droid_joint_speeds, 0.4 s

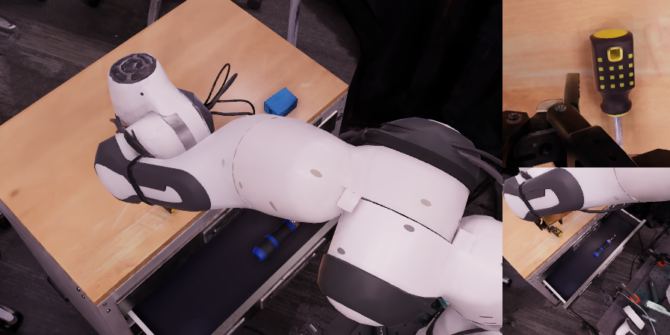R joints -112 -28 126 -114 29 127 2, 563 184 63, -1 0 -100, 6 100 0, 55. Camera 23 464 1088, 38 -36 -85, -68 -73 0

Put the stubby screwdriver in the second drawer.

[-0.10, -0.11, 0.12, 0.00, 0.10, 0.08, -0.16, 0.34]
